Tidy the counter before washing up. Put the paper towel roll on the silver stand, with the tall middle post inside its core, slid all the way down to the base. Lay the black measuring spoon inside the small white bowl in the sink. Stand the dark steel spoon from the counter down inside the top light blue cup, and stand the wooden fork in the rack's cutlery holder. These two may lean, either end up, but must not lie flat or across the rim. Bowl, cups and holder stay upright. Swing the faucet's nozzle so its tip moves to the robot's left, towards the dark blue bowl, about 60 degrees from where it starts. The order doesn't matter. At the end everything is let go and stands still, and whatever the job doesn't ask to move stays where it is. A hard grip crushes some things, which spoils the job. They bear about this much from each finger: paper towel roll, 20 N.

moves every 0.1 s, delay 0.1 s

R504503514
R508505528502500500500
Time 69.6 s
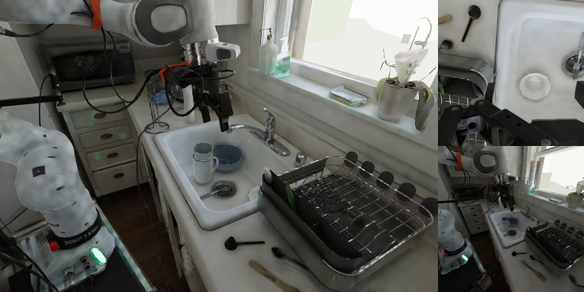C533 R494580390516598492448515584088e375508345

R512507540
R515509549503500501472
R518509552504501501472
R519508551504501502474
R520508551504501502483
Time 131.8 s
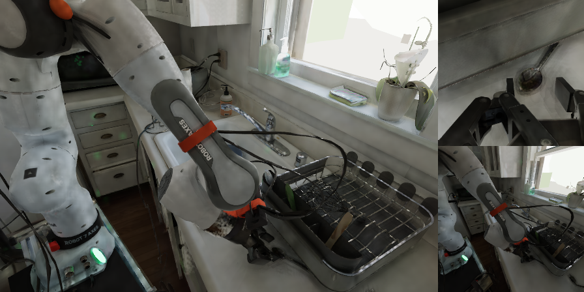C533 R533643340573568501501500400051e427510362

R516514501
R515515501
R514515502
R512514502
R511513502e517509511
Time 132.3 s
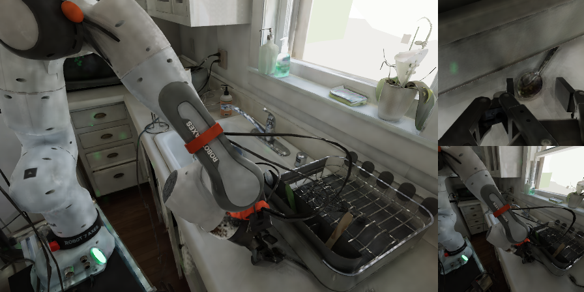C533 R535644339573568500501499400051e430511363

R510512502e515508510
R510510502
R509510501
R509509499
R508508498
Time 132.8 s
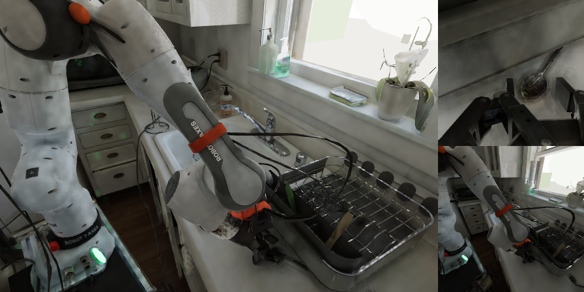C533 R536645340573568501501500400051e431512365

R505507499
R503504500
hold
hold
R498500500
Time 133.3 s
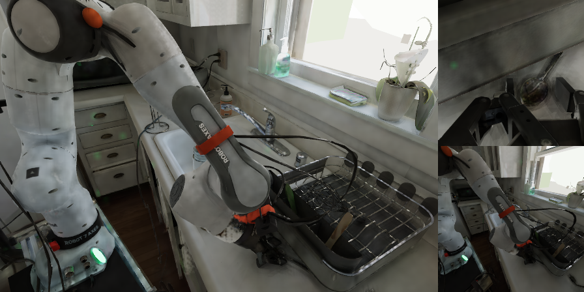C533 R538647340573568501501500400051e434514366

R497500500
R497500500
R497500500
R497500500
R497500500
R497500500
R497500500
R497500500
R497500500
R498500500
R497500500
R497500500
R498500500
R498500500500500500460
R498500501500500500460
R498500501500499500460
R499501504500499500461
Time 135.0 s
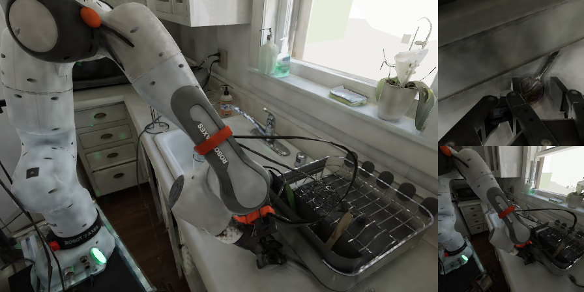C533 R538647339573568500500500400035e434514366

R500502506500499500470
R500502505500499500470
R500502505500499500470
R500502505
R500502505
R500502505
R500502505
R500502505
R500502505
R500502505
R500502505
R500502505
R500502505
R500502505
R500502505
R494499504
R488497503
R475495499
R465493495
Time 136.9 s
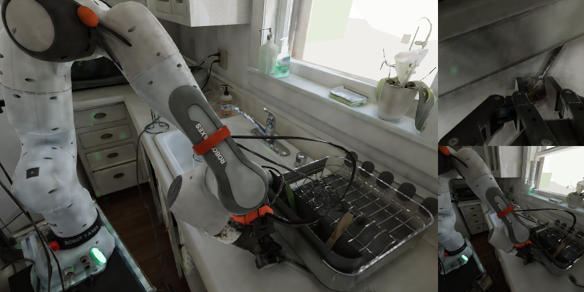C533 R536647339573569501500501400030e432513365

R455491491
R450488488
R459488490
R460479495500494498490
R461470499500489496490
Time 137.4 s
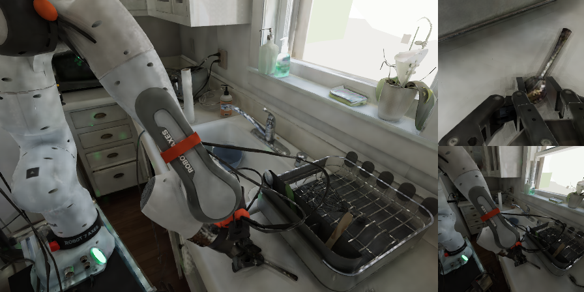C533 R521647337571570502501501400030e422508360

R464465505501483494490
R468462509503479493490
R473462515505477492490
R476464520506476492490
R479467525506476492490
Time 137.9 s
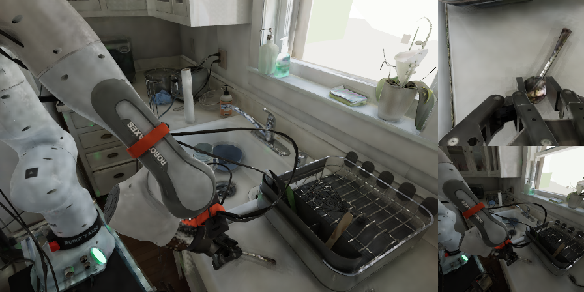C533 R507641341568570521527502404030e404505350

R481470527506475493490
R483472528506475494490
R485473527505476495490
R487475526505476496490
R488476525504476497490
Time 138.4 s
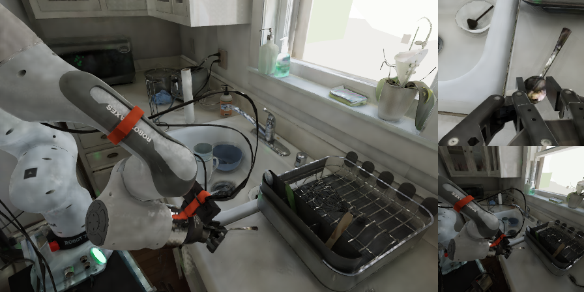C533 R497636354557567548560506420030e388506343

R490478524503476498490
R491479523502477499490
R493480524501477500490
R496480524500476501490
R499480524499476501490
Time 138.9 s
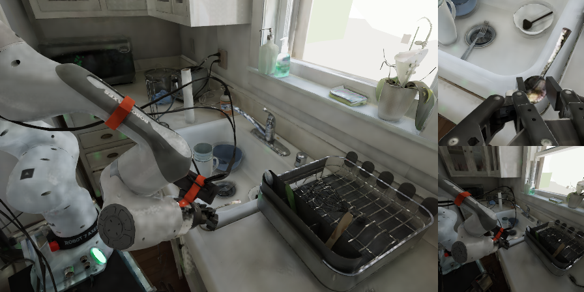C533 R489632367535565567584510446030e384507342

R501481523498476501490
R503484523497476502490
R504487523496475503490
R505489525495474503490
R506490525494474504490
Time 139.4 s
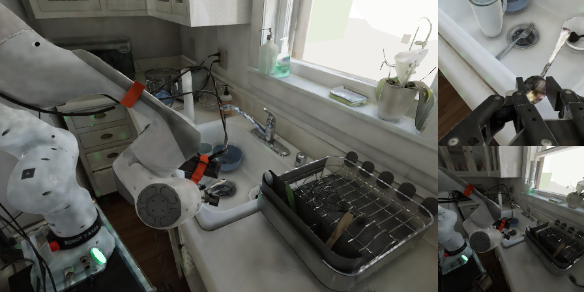C533 R482628380509566574596512477030e386506344

R507490526493474503490
R508490526492474503490
R509489527491474503490
R510489528491474502490
R511489529491474502490
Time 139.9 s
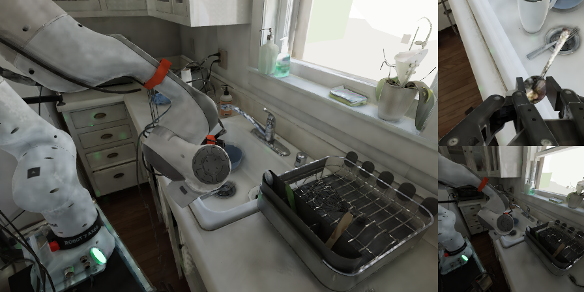C533 R478626392481572567598516510030e395505348

R511489530491474501490
R512489530490475501490
R512489531489475500490
R513488532489475499490
R513488533489475499490
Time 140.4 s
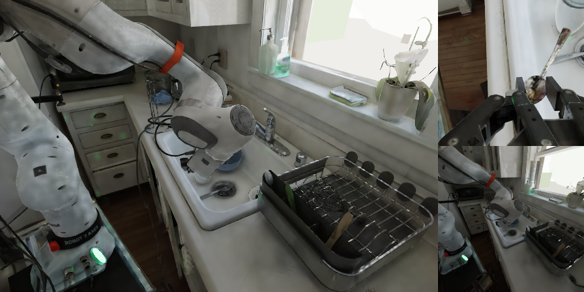C533 R475624404460578548589521540030e403504355

R513487533489475498490
R513488534489475497490
R514488535489475496490
R514487536488475496490
R514487536488476495490
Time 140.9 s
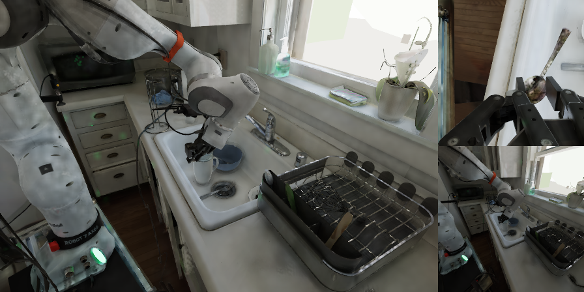C533 R474622414451584524575526561030e408505362

R514487537488476494490
R514487538489476493490
R514487538489476493490
R513486539490477492490
R513486540490477491490
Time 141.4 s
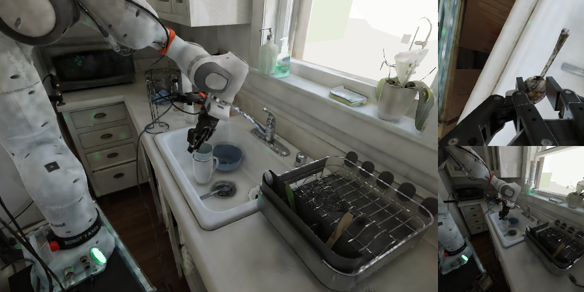C533 R473620426456590492553533579030e412506371

R513486540490477490490
R513486540490477489490
R513487541491478488490
R512487541492478488490
R512487541493479487490
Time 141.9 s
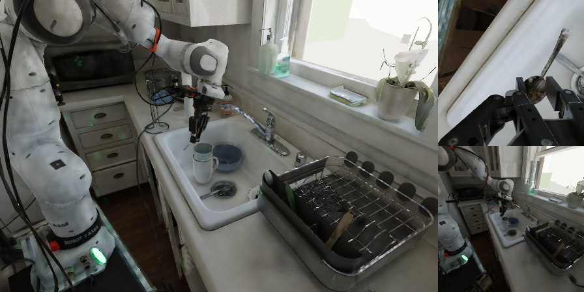C533 R474617437476592469532538587030e413508379

R512487541493479486490
R512487542494479485490
R511488543495479485490
R511489544497479484490
R512491546498479484490
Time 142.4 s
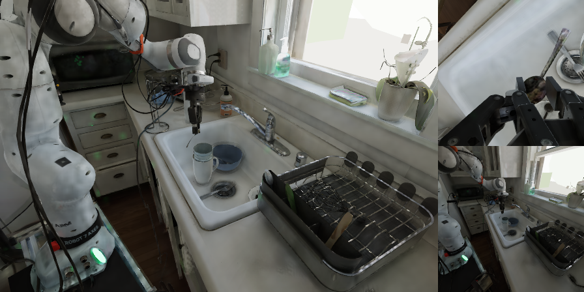C533 R476614448504590456515543589030e412509384

R512493546500479483490
R512494546501480483490
R510496536502486488490
R508499532503487489490
R509501529503488490490
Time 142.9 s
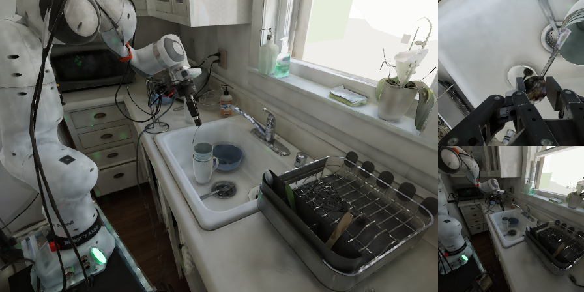C533 R478613459533584457502545589030e409510387

R508501528503488490490
R505501524503491493490
R503503521504491494490
R504504518504492494490
R504506516504492494490
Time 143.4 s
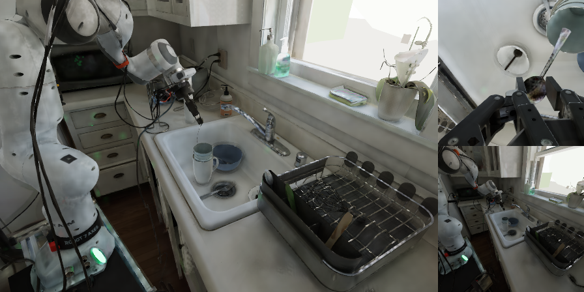C533 R480614465547580463496544590030e408510388

R503506515504492494490
R502506515504492494490
R501504514504493495490
R501501512503495497490
R500498511503497499490
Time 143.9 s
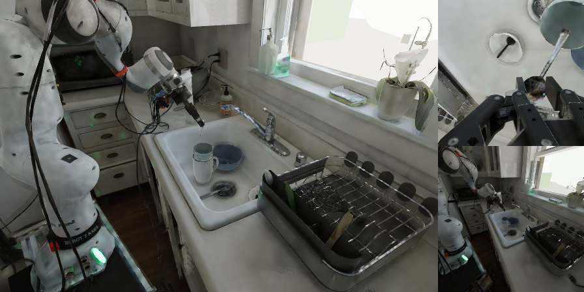C533 R481618467557576468492544590030e408510388

R501495511503498500490
R501494511503498500490
R501494511503498500490
R501494510503498500490
R501494509
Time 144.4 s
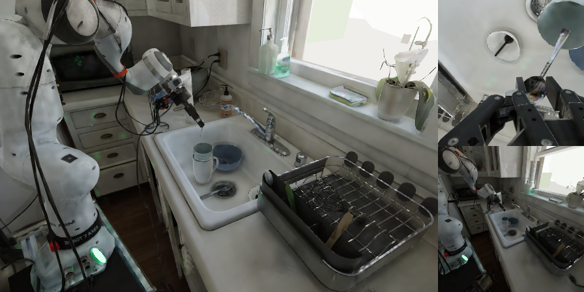C533 R481618468558576470491543590030e408510388

R501495506
R502496504
R502498502
hold
hold
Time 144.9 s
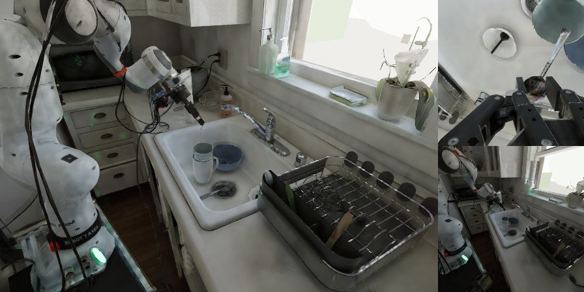C533 R481616470558576472490541591030e408510388

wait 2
R502509500
R504518501
R503532502
R503546502
R502542501
R501546500
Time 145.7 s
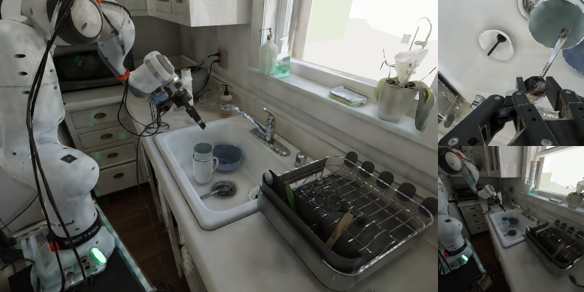C533 R482623470558576472489541590030e409511391

R501544500
R501542499
R501539498
R501534497
R501529497
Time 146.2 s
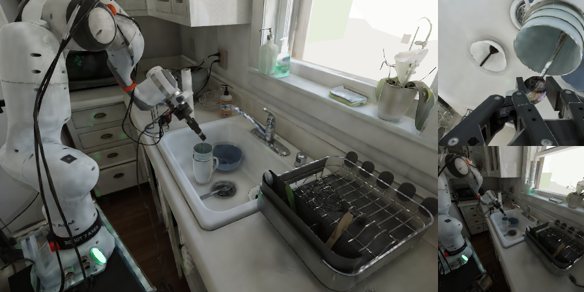C533 R482637470558577472489542590030e413515397

R500524497
R500520498
R500517498
R501513498
R500512497
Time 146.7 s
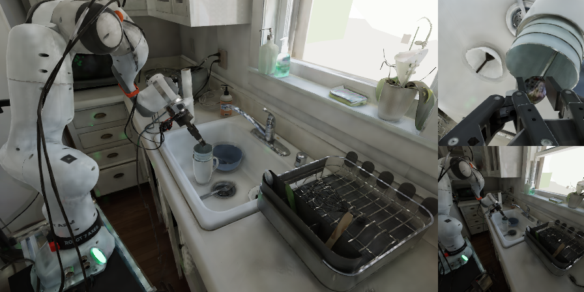C533 R482644470558577472489542590030e415517401

R500512497
R499514496
R499513496
R499511496
R500508496
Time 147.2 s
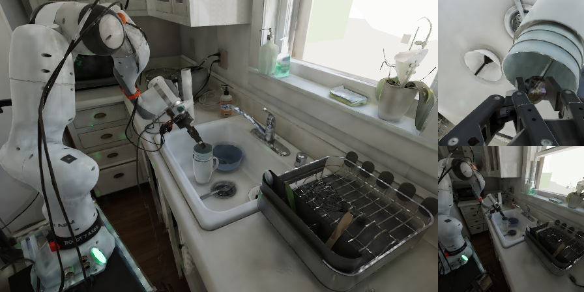C533 R482646470558577472489542590030e415518402

R500506497
R500505497
R499505498
R499504499
R499502500500501500514
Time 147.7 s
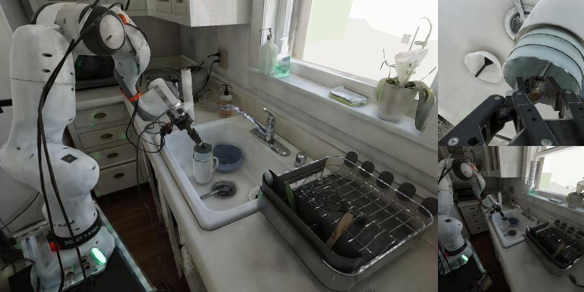C533 R482648469558577472490541590030e415518402

R500500500500501500509
R500499500500501500509
hold
hold
hold
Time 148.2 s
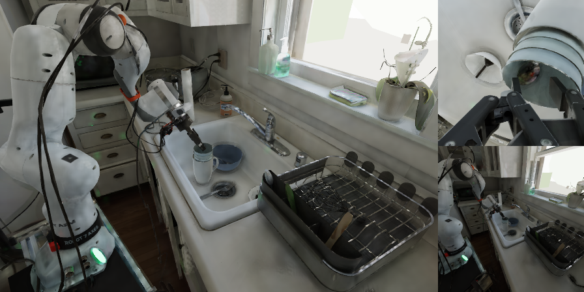C533 R481649469558576471490541591039e415518403

hold
hold
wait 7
R500481500499496502500
R501462500499492504500
R501454500499484506500
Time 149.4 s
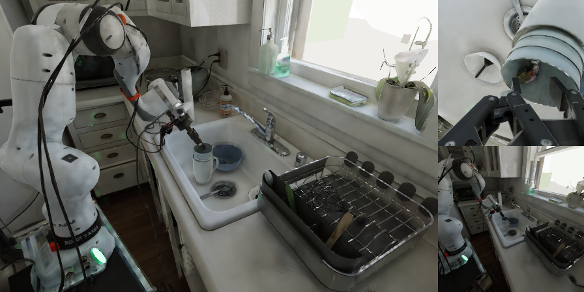C533 R482647470558577472489541591039e415518402

R502452498499479508500
R501458495499475509540
R500465492499473510540
R499469491499472510540
R498469492499472510539
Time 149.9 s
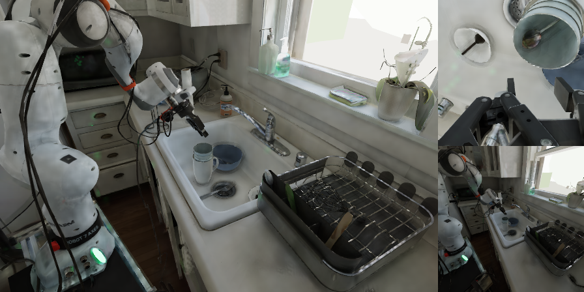C533 R483632473556581485465541584054e411511391

R499468493499472510530
R499466494499472509522
R501465496499471508513
R502464497499471507505
R503463498500471506500
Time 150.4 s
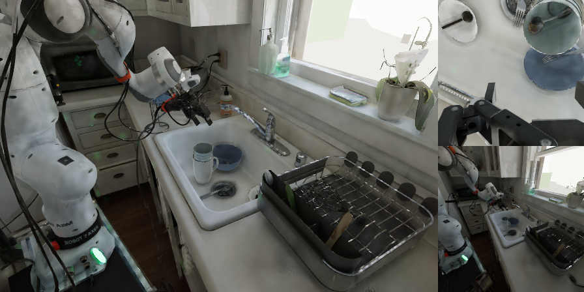C533 R484622473549587498438536569088e408507381

R504463499500471506500
R506462502501471505500
R508461504502471505500
R512461509503471504500
R515461515504471504500
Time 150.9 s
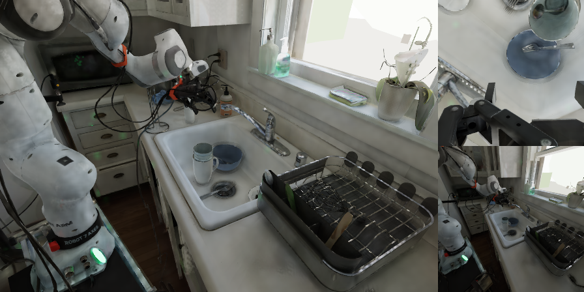C533 R486607475537592515413528542088e405505372

R515470527505471503500
R514480536505471503500
R505499541506473504500
R499516544507474504500
R500520534505481502500
